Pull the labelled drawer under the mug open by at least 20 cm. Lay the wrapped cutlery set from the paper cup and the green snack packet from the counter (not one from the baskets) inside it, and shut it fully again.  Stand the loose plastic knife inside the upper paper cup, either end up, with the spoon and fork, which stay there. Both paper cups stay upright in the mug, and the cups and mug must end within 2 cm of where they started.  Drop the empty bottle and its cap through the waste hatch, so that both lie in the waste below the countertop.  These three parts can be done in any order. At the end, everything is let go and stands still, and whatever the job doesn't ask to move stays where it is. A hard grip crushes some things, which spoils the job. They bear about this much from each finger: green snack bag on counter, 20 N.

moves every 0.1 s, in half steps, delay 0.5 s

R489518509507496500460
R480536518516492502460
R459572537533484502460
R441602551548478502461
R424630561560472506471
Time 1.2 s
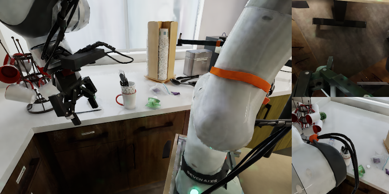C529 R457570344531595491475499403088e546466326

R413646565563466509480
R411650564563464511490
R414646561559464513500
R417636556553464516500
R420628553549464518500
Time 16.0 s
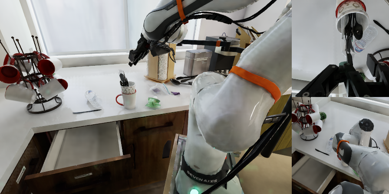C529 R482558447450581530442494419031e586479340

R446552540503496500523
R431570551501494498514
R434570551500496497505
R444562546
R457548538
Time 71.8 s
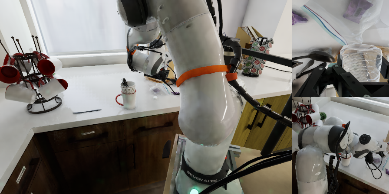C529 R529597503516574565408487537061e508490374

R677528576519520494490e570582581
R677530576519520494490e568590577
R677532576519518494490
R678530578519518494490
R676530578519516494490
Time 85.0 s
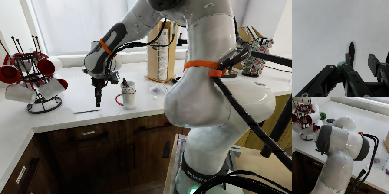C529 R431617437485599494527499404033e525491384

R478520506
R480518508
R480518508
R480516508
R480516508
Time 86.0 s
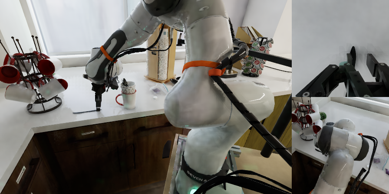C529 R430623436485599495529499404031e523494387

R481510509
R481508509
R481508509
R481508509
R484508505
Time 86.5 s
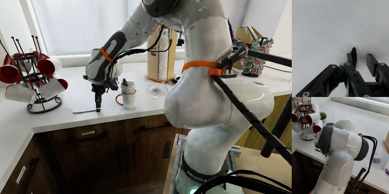C529 R429625436485599495529499404031e522495387

R489506505
R493502503
hold
hold
hold
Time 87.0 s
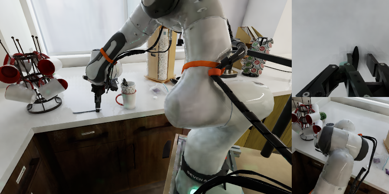C529 R428625437483598495528500404031e522496388

hold
R501502498500500500469
R503502500502500501469
R504502498500500500472
R506504499500500500482
R507504497500500500489
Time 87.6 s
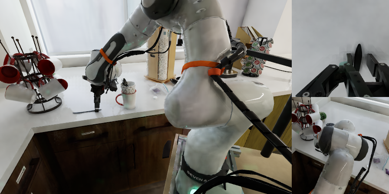C529 R427625438482598495528501404031e522497388

R507504497500500500489
R507484497500500500489
R507462497
R507438497
R507412497
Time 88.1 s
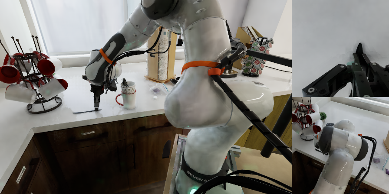C529 R426625438482598496528501404010e522496388

R509408494
R513412489
R513436485
R516458482495496496490
R514472481495496496490
R514478481494496498490
R513478482496496499490
R513478482496496499490
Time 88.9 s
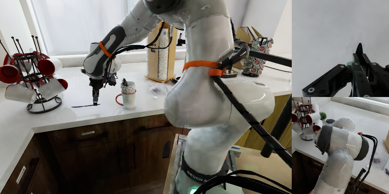C529 R425615440481598498526503404010e523493386

R513480485
R511484488
R509490491
R505496496
hold
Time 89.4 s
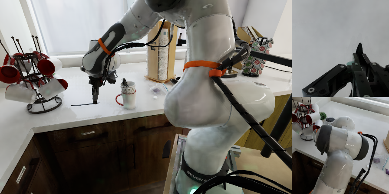C529 R426613439481598497527502404010e524491384

hold
R498504503
R496504502
R496502502
R496502502
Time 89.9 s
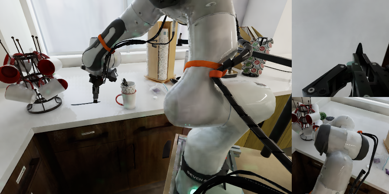C529 R428611437482598496528501404010e525489382

R496502502
R496502502
R496502502
R496502502
R496502502
R496502502
R496502502
R496502502
R496502502
R495502504
R495502504
R496500502
R498500503
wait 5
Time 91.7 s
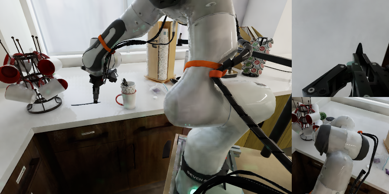C529 R427611438481598496528501404010e525489382

R513484502501498491490
R525468506505496484490
R553432512510494470490
R577400516516490457490
R604368521523488445490
R620346523527488436490
R628336524529488432490
R630334525531490431490
R629336527532492432490
R629340527532492432490
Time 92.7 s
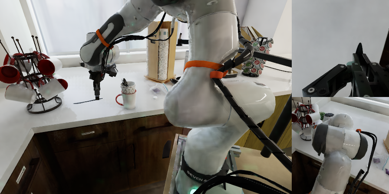C529 R434602440496600498533500405010e524486378

R626342530532492432490
R625342532532494432490
R623344535532494432490
R622346536532496432490
R611360534531498436490
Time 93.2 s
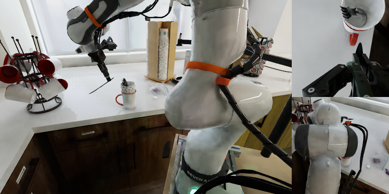C529 R454574444536592517541501409010e522477364

R601374531528498441490
R581406524524498450490
R569432518522498456490
R547480507515500469490
R528518498512500477490
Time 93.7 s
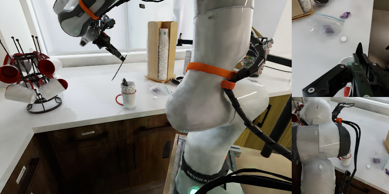C529 R473549450566568533545500411010e521475358

R511558491509500484490
R501582488510502490490
R495592489509502494490
R495590494511502495490
R494586495510500497490
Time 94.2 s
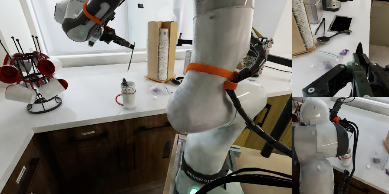C529 R484537455580545541546499411010e520475357

R492586497510500497490
R491586499508500499490
R491586499510500500490
R490584500510500500490
R490580500510500500490
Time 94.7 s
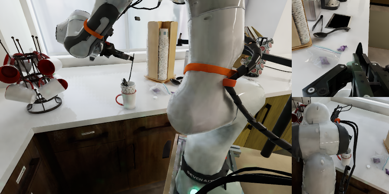C529 R483555452582541541546496411010e516479363

R493564503510500500490
R495548504510500500490
R498524506509500501490
R499506509509500501490
R500494510509500501490
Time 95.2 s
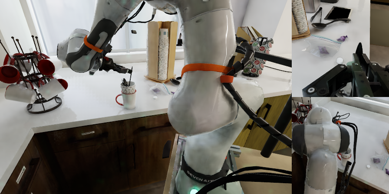C529 R480572450582540541546496411010e512484369

R502492511509500501490
R502492511509500501490
R502492511509500501490
R501492508507500500490
R501494506
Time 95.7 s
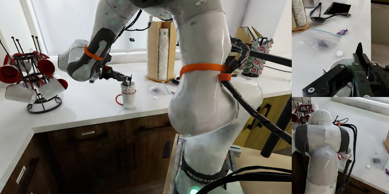C529 R479579449582540541546496411010e509487371

R502496501
hold
hold
hold
R501498498500500500525
